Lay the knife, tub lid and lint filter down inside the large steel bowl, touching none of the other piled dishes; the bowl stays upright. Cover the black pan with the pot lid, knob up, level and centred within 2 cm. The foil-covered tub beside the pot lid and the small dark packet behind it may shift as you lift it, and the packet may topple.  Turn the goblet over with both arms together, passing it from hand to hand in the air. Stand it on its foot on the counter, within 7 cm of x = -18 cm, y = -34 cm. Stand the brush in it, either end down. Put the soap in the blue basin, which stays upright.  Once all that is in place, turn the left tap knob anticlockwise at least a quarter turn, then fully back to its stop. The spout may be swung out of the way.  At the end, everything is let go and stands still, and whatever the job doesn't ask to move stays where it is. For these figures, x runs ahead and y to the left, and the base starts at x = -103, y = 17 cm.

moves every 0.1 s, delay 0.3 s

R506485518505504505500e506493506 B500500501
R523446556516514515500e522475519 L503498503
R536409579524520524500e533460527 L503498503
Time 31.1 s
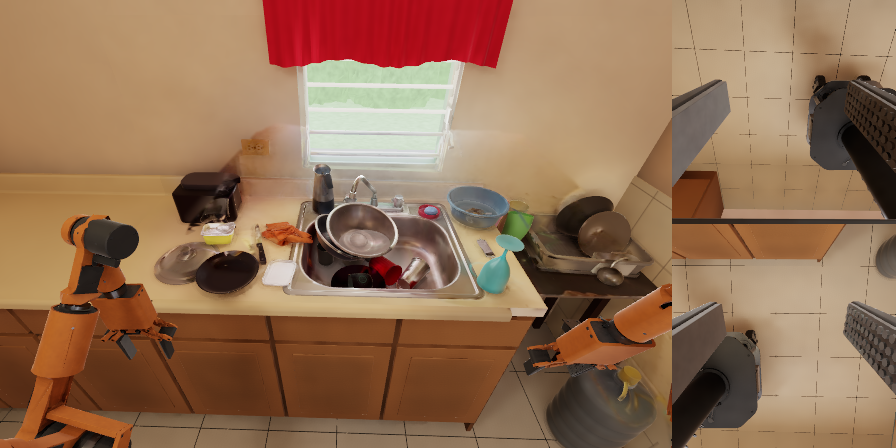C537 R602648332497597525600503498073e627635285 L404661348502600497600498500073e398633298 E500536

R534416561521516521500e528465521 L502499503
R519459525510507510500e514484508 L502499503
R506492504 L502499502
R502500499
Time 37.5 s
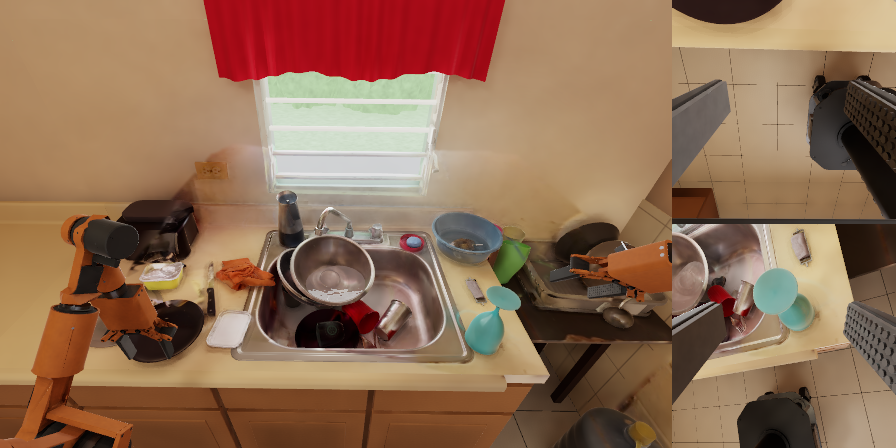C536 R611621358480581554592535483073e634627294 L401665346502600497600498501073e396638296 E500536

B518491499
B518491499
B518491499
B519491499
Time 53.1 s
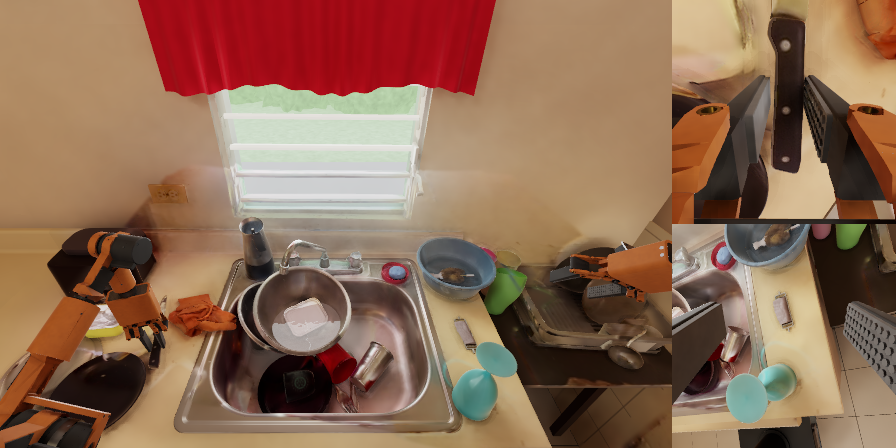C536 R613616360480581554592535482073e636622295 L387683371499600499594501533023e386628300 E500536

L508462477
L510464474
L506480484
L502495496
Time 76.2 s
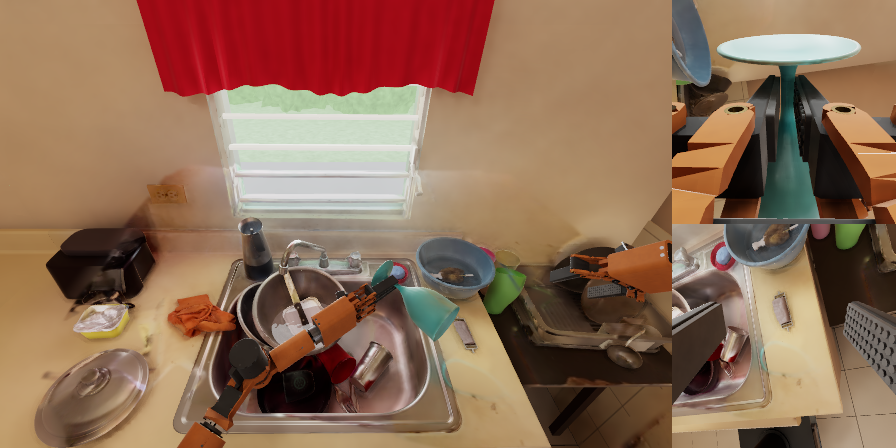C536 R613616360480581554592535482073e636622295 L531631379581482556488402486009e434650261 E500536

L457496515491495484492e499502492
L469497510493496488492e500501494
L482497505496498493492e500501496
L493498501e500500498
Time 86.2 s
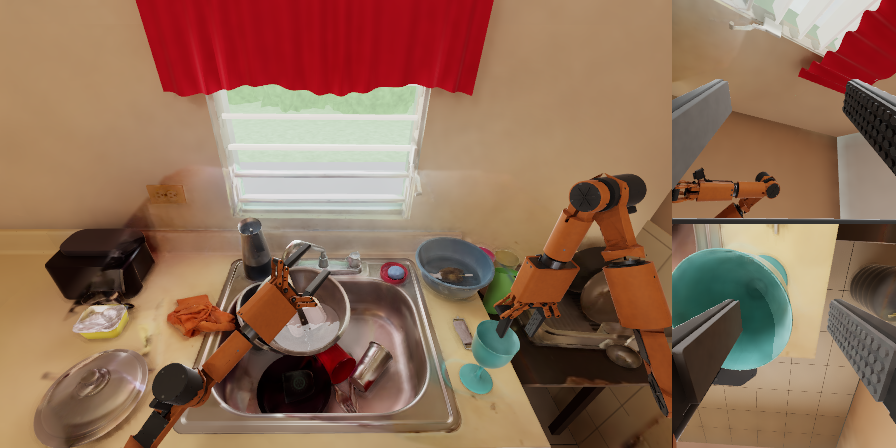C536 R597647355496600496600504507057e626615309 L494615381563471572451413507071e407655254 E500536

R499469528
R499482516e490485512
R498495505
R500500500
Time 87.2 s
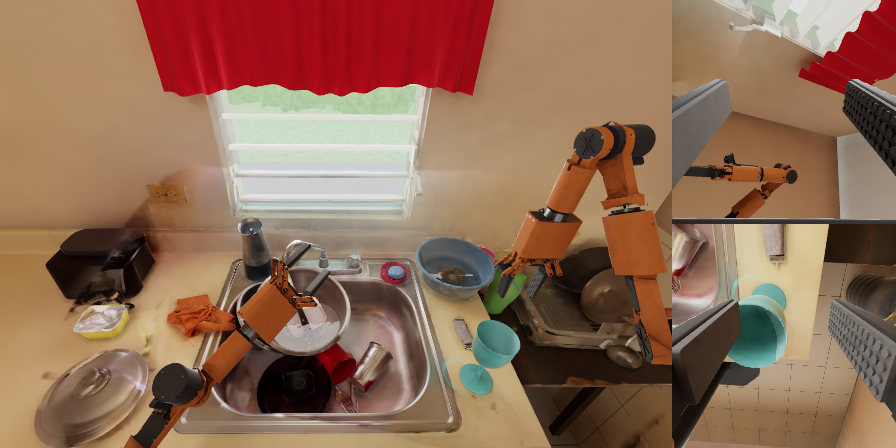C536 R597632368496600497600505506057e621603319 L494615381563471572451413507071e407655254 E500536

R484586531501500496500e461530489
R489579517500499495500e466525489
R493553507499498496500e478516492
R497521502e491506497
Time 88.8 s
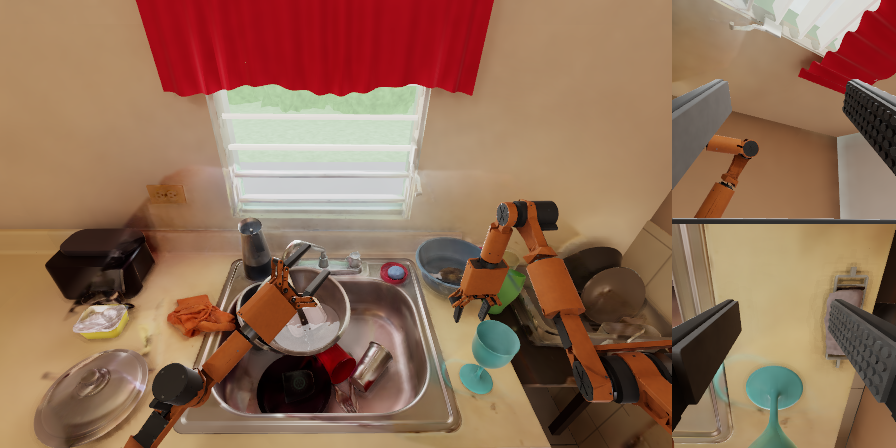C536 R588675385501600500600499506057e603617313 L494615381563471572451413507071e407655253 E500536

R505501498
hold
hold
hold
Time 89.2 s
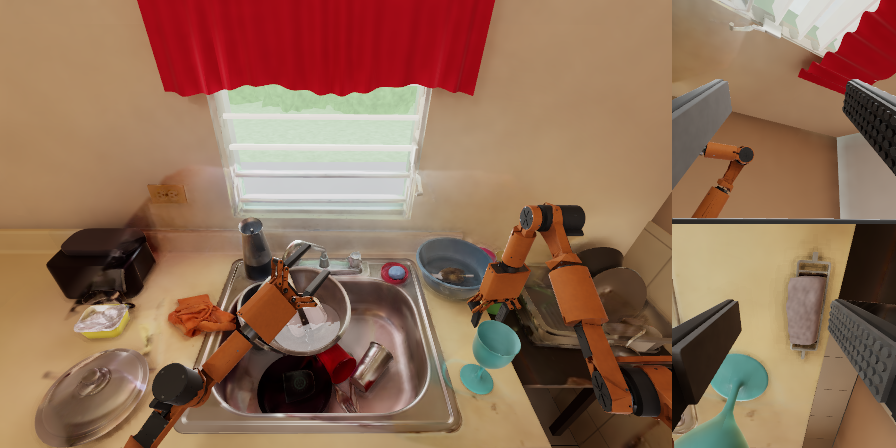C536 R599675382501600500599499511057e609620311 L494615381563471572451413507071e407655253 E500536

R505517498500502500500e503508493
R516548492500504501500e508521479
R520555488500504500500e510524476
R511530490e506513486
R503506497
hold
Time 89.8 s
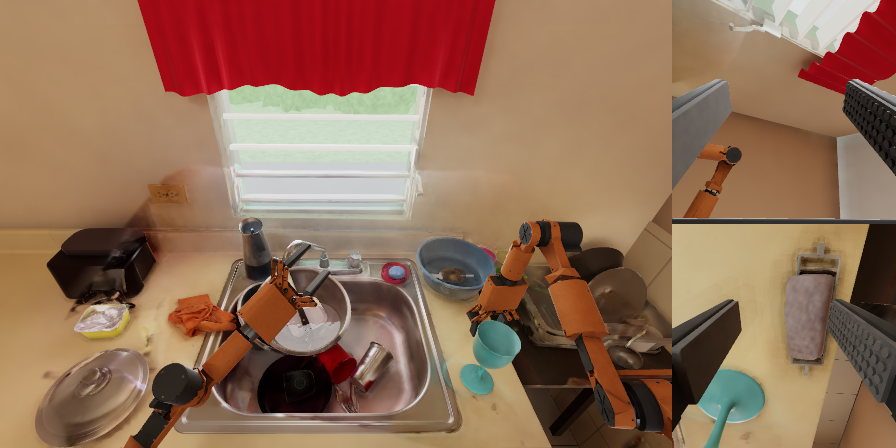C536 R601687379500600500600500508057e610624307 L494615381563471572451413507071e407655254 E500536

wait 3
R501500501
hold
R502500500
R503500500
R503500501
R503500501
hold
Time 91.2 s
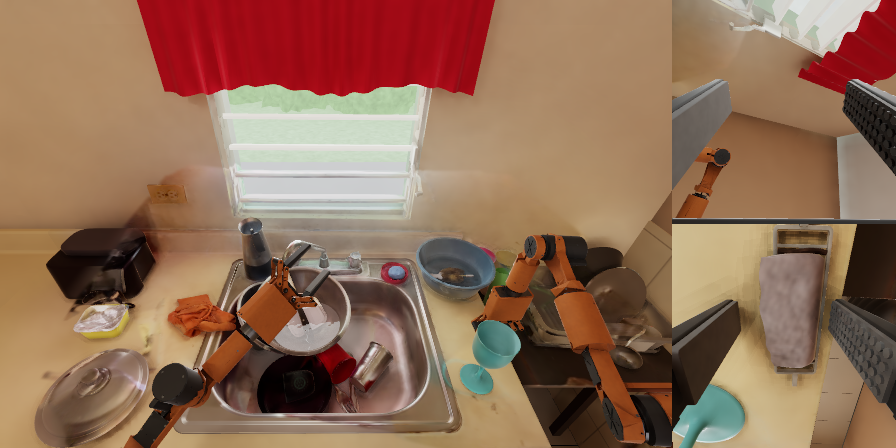C536 R604691378500600500600500507058e612626304 L494615381563471572451413507071e407655253 E500536

hold
hold
hold
hold
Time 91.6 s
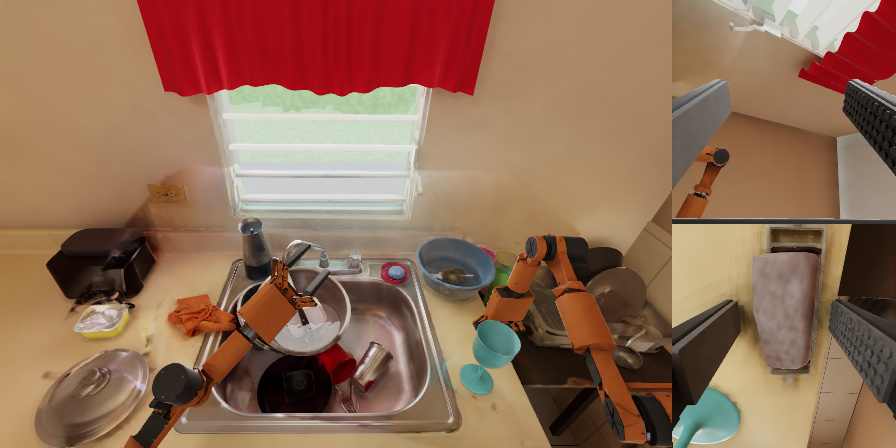C536 R605691378500600500600500507058e612626304 L494615381563471572451413507071e407655253 E500536

hold
R500501500500500500495
R500501500500500500495
R500501500500500500493
R500501501500500500493
R500501500500500500493
R500500500500500500493
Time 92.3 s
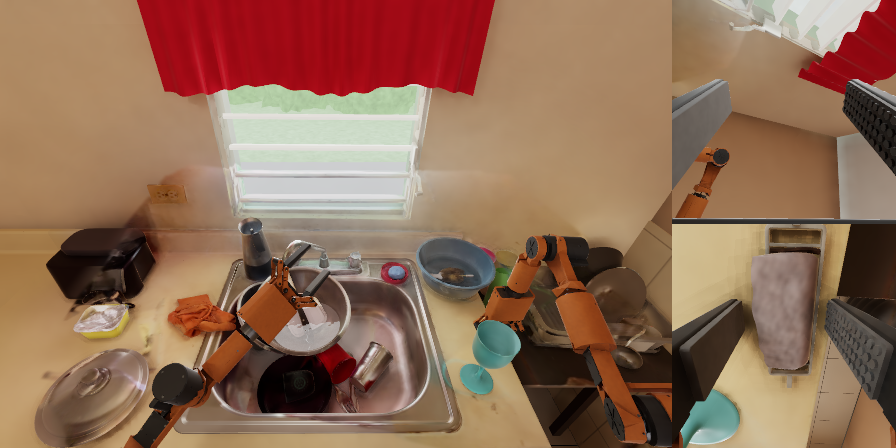C536 R605691378500600500600500507053e612626304 L494615381563471572451413507071e407655253 E500536

R500500501500500500493
R500501501500500500493
R500501500500500500493
R500500500500500500493
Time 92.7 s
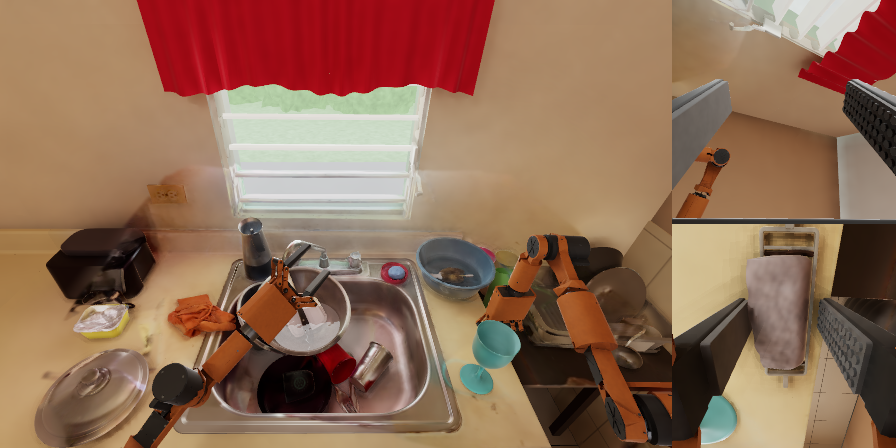C536 R606691379500600500600499506043e613626304 L494615381563471572451413507071e407655254 E500536

R500489500500500500495
R500478500500500500495
R500466499500500500507
R500455501
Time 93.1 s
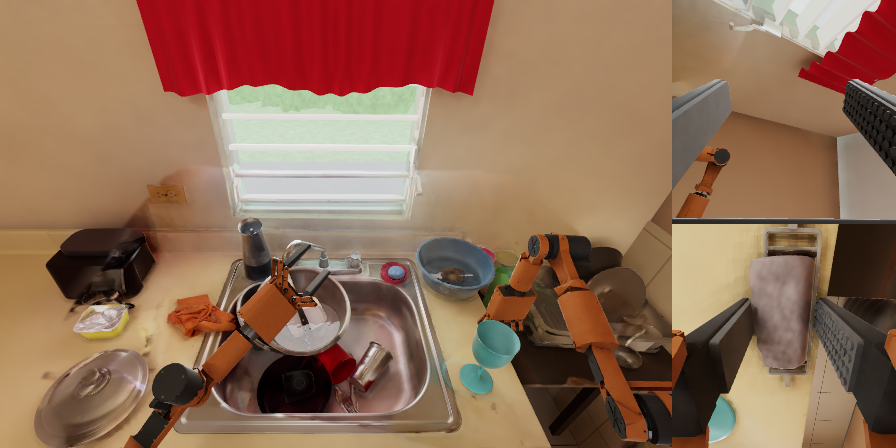C536 R606690379500600500600500506040e613625305 L494615381563471572451413507071e407655253 E500536

R501452501502500500500
R501452501503500500500
R502452501505500501500
R503452502508500501500
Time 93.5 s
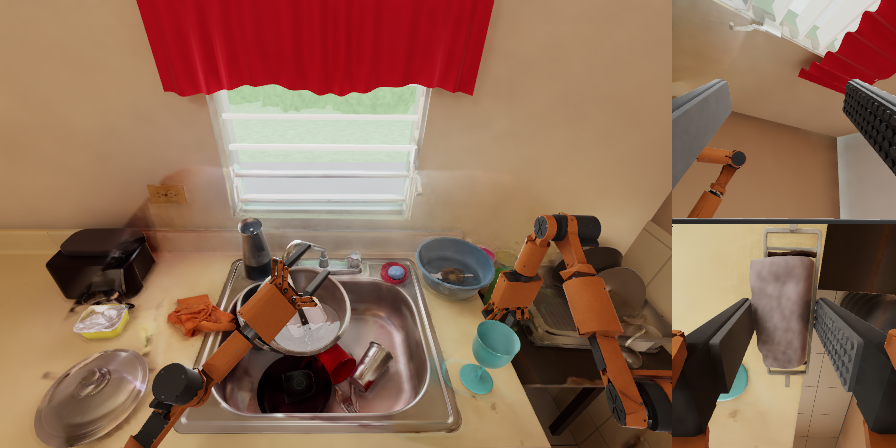C536 R605676378501600500600499508040e614622307 L494615381563471572451413507071e407655253 E500536

R504453501510501500500e502496502
R504453500510501500500e501495503
R504452501510500501500
R504452501511500501500
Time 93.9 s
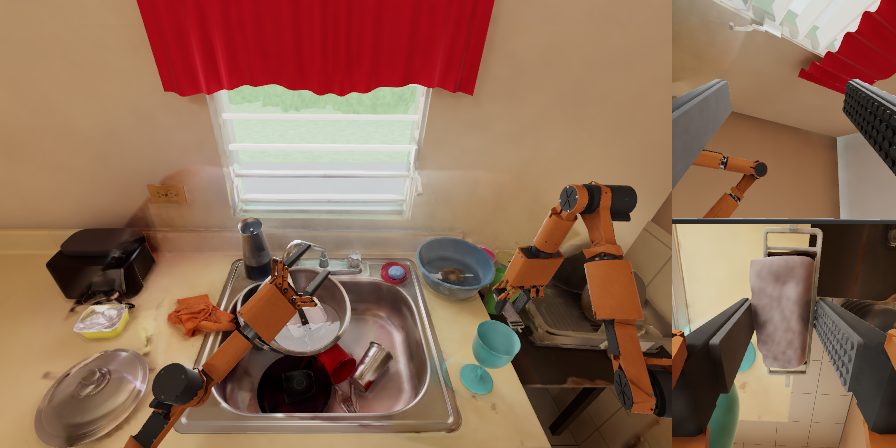C536 R607655379500600509600499508040e616618310 L494615381563471572451413507071e407655253 E500536

R503472501506500500500
R501493500
hold
hold
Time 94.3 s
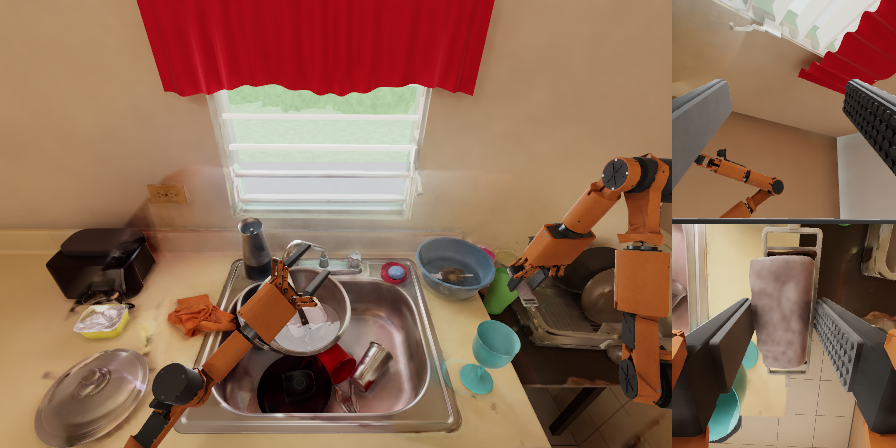C536 R608636379499597524600500507040e618615311 L494615381563471572451413507071e407655253 E500536

hold
R503502496500501502500e504504496
R509506484500504506500e512511487
R518511468499507510500e524518475
R529512453499510513500e535523463
R539509440500512513500e542524451
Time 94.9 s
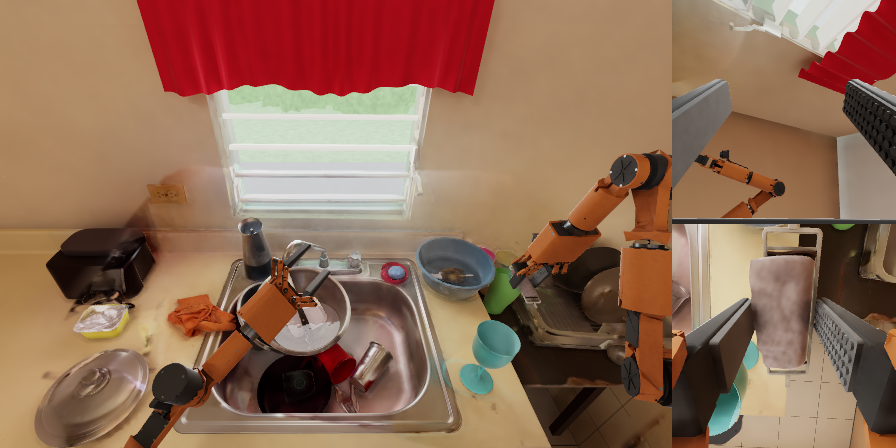C536 R608635379498597524600500507040e618615312 L494615381563471572451413507071e407655253 E500536

R545504429500513511500e547521442
R547499421500512508500e549515436
R547493417500511503500e548507434
R543488419500510499500e545498436
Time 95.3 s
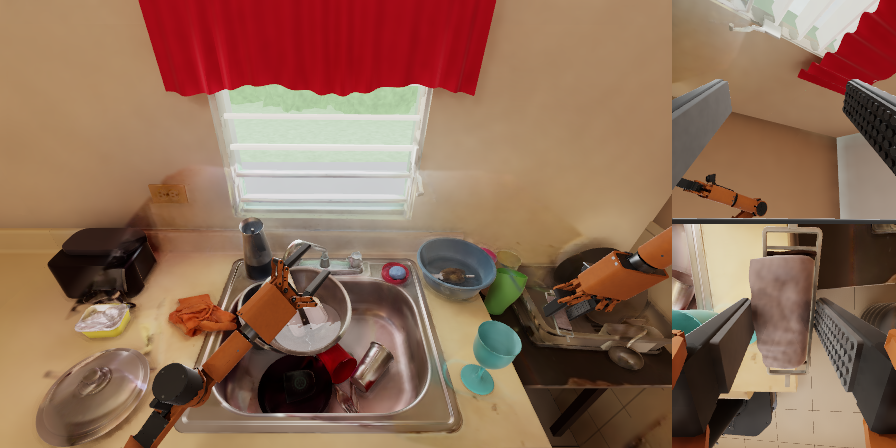C536 R619639361484595525598518493040e632623297 L494615381563471572451413507071e407655254 E500536

R536486425499507496500e540491442
R529486436499505494500e533488452
R521489452499503494500e524488464
R511494471499501496500e514491479
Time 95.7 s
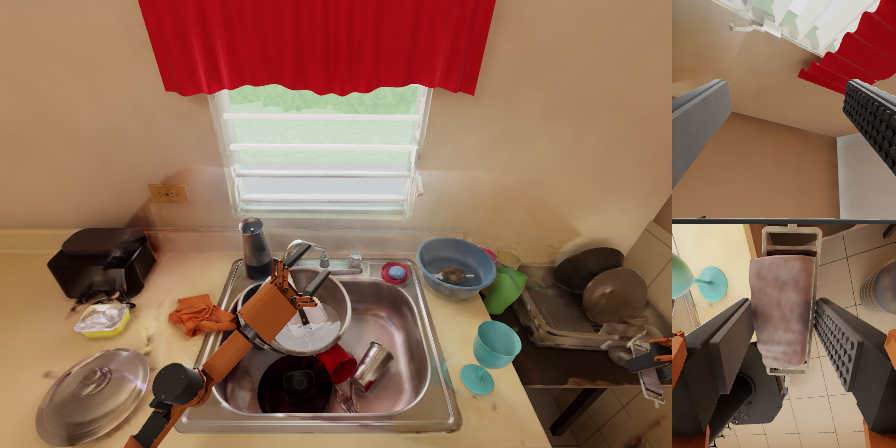C536 R638636328482594529594525477040e651627271 L494615381563471572451413507071e407655254 E500536

R504498489e506496493
R501499498
hold
hold
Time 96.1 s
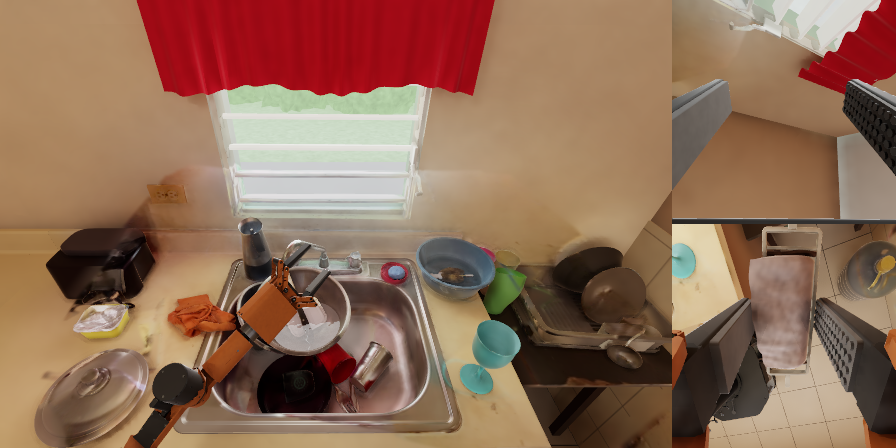C536 R647631307491595529594518472040e662622256 L494615381563471572451413507071e407655254 E500536

hold
B501503506
B502507512
B502510517
B502512519
B502513520
B502513520
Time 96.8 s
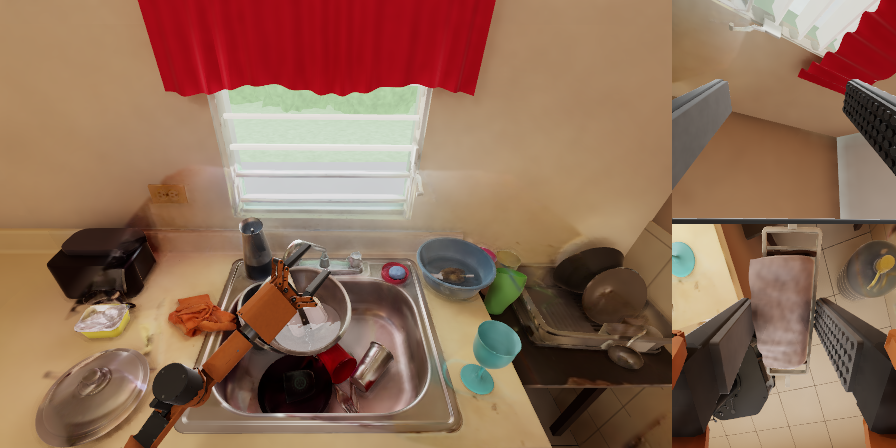C537 R649634305491595528595517472040e664626254 L495618379562471572451413507071e409658251 E500536

B503513520
B503513521
B503513521
B503513521
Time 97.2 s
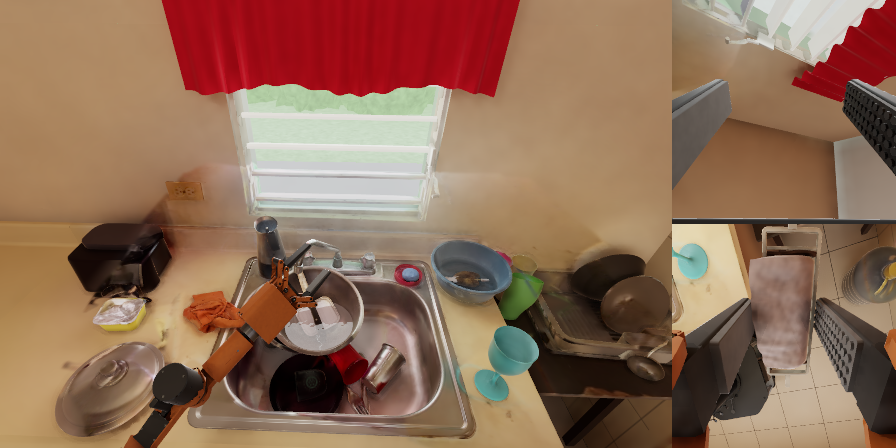C536 R646628306490595528595517473040e662619255 L492612379562471573451413507071e407652250 E500536

B503514521
B503514521
B502514521
B502513520
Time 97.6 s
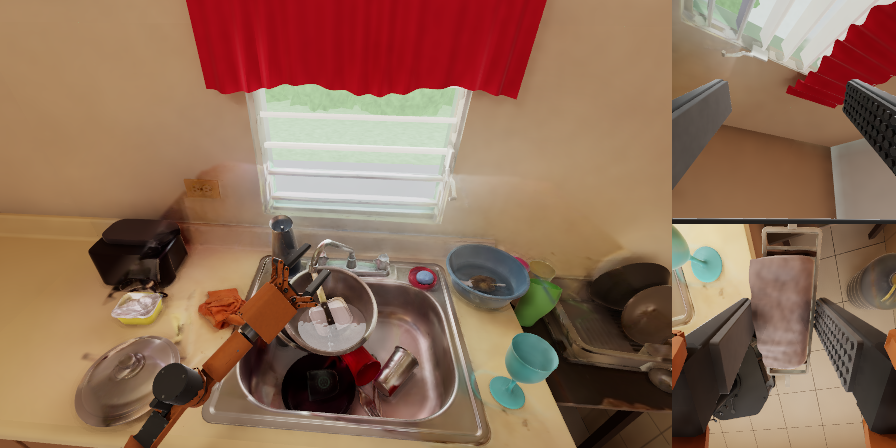C536 R643636306491595528594517472040e658628255 L490621381563471572451413507071e403660254 E500536

B502513520
B503513521
B503513521
B503513521
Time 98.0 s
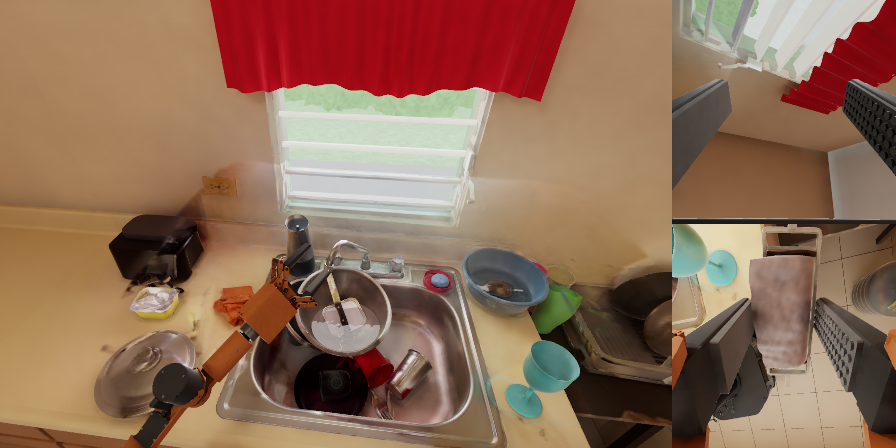C536 R645629304491595528595517473040e661621252 L492613377562471572451413507071e406653249 E500536

B503513521
B503513521
B503513520
B502513520
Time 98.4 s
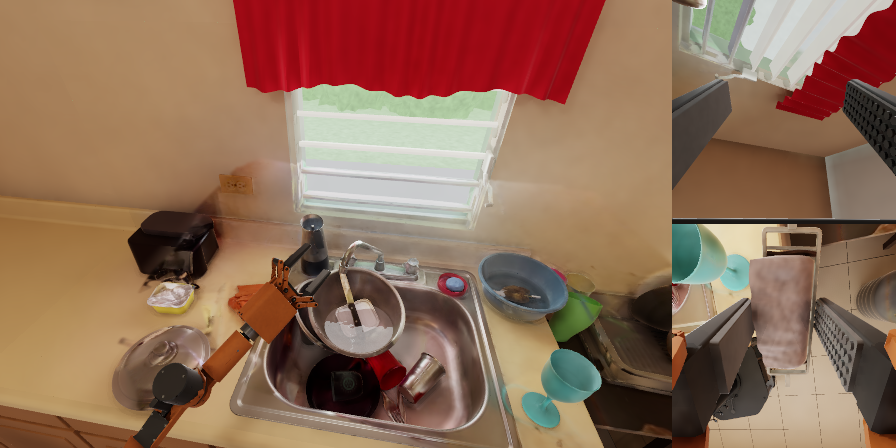C536 R643631307491595528595517472040e658622256 L489615381562471572451413507071e403655253 E500536

B502513520
B502513521
B502514521
B503513521
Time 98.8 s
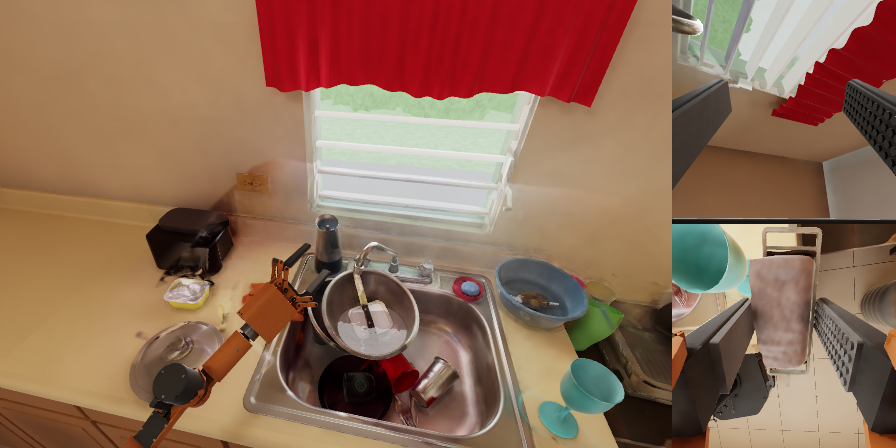C536 R646628309490595528595517474040e661619258 L491612381562471573451413507071e407652252 E500536

B504513521
B505513521
B505513521
B506513521
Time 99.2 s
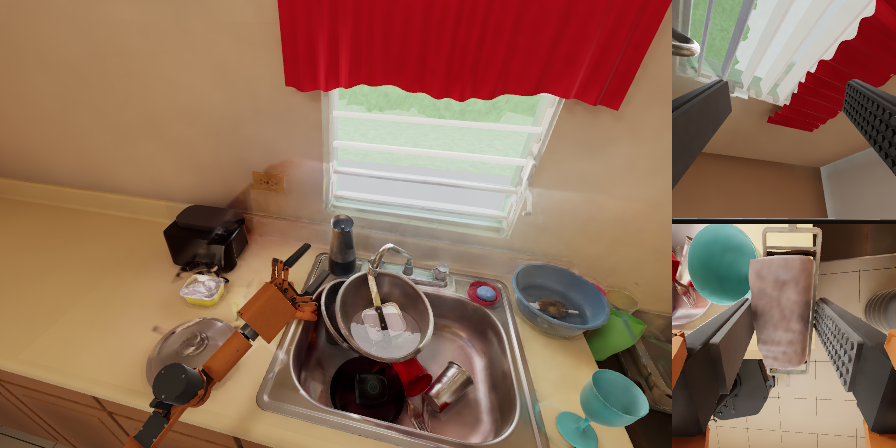C536 R646633305490595528595517473040e661624254 L492617378562471573451413507071e407657250 E500536

B506512521
B506512520
B506512520
B506512520
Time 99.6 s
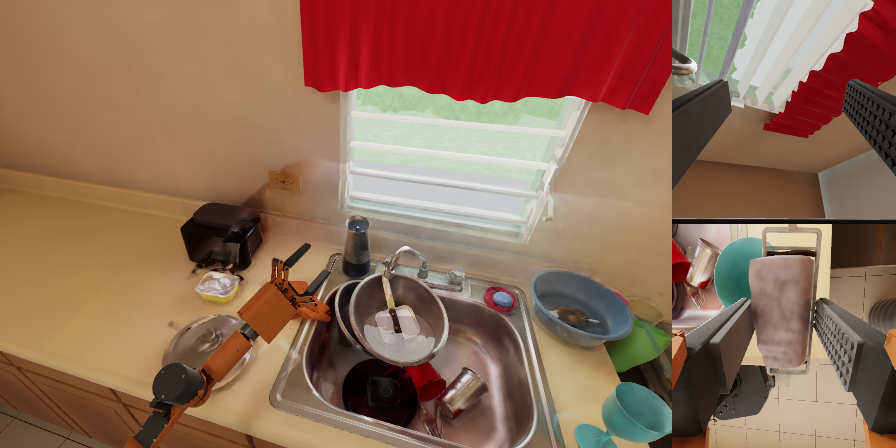C536 R647629308491595528594517472040e662620257 L493613382563471572451413507071e407653255 E500536

B506512520
B507512521
B507512521
B507512521
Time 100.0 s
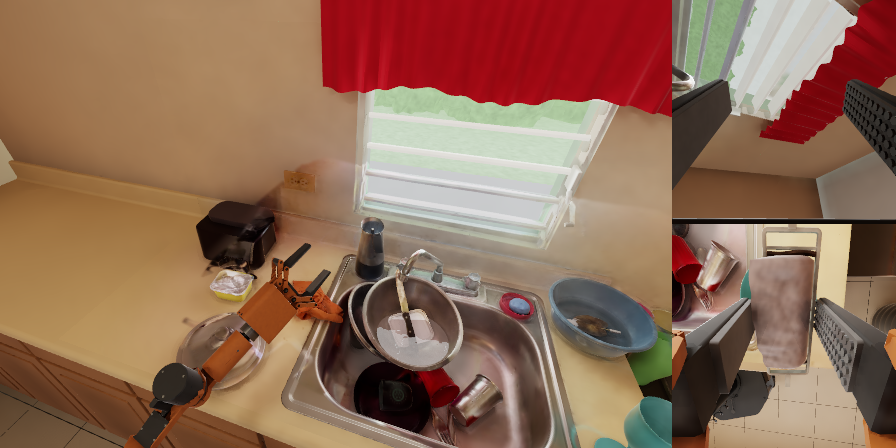C536 R645630306491595528594517472040e660621255 L492614381563471572451413507071e405654253 E500536

B506512521
B506512521
B506512521
B506512521
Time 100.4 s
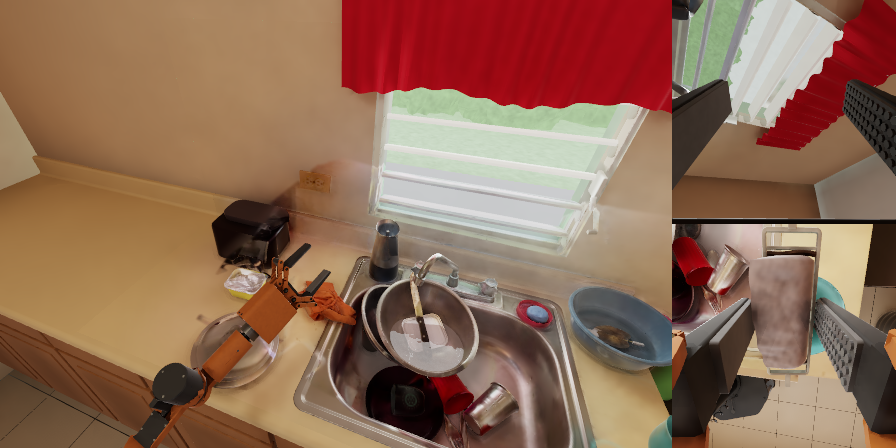C535 R646630306491595528594517472040e661622254 L493614380563471572451413507071e407654253 E500536

B507512521
B507512520
B507512520
B506512520
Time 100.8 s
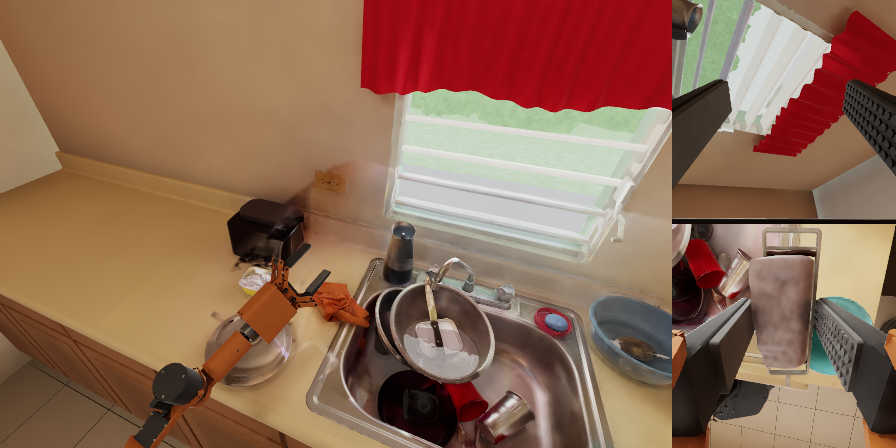C536 R645630306491595528594517472040e660621255 L492614381563471572451413507071e405653254 E500536

B506512521
B506512521
B506512521
B506512521
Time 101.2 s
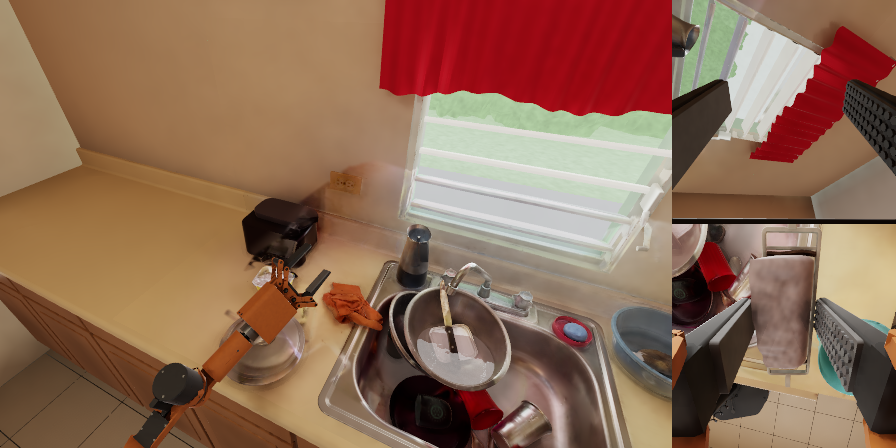C536 R642632306491595528595517473040e657623255 L488616380562471573451413507071e402656251 E500536

B507512521
B508511521
B508511521
B509510521
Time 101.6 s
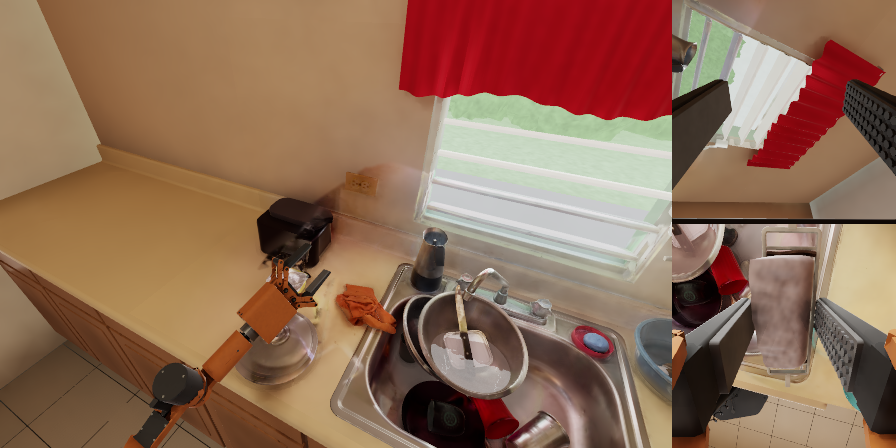C536 R646630303491595528594517472040e661621252 L493614378563471572451413507071e406654251 E500536

B509510520
B509510521
B509510520
B509510520
